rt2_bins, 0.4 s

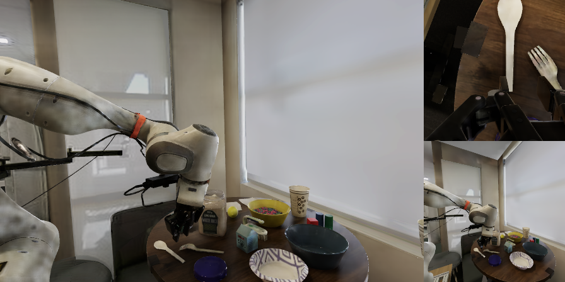R 361 50 84, -10 34 -93, 93 37 3, 37. Camera 171 -555 413, 45 89 -7, 89 -45 -2

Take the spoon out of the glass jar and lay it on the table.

0 128 129 127 128 127 127 149
